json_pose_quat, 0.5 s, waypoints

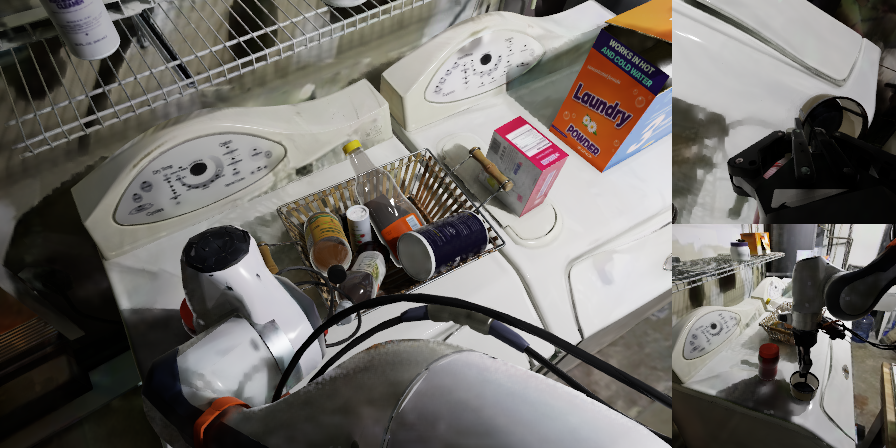R 435 239 42, -9 10 -99, -51 85 13, 6. Camera 197 179 773, 53 -20 -83, -36 -93 0
{"arm": {"position": [0.435, 0.239, 0.042], "rotation": [0.029, 0.265, -0.962, -0.061], "gripper": 0.006}}

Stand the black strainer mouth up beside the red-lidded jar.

{"arm": {"position": [0.440, 0.241, 0.034], "rotation": [0.026, 0.260, -0.964, -0.058], "gripper": 0.034}}
